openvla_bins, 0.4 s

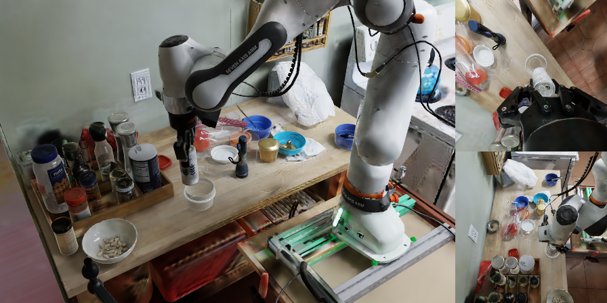R -111 17 1200, 3 79 61, -17 61 -78, 52. Camera 915, 0 -80 -60

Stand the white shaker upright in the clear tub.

138 130 131 128 129 127 34
